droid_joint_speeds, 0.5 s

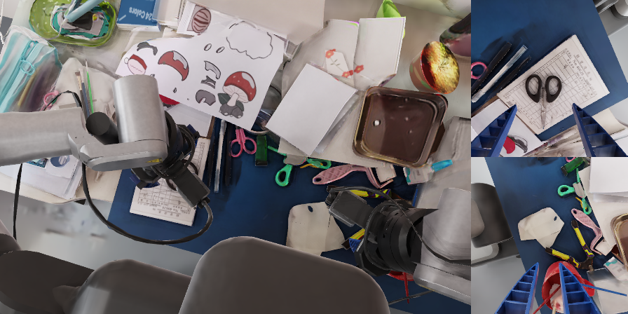R joints -71 -83 85 -144 112 -57 101, 218 -172 171, 6 22 -97, 95 -31 -1, 29. L joints -39 59 -57 -118 -121 -79 -31, 259 181 68, -5 -7 -100, -85 53 0, 78. Camera 118 18 1152, 17 5 -98, 26 -96 0

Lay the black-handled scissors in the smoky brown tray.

[-0.07, -0.18, -0.07, 0.08, -0.30, 0.07, -0.19, 0.71, -0.10, -0.04, -0.19, 0.08, -0.03, 0.12, -0.07, 0.25]
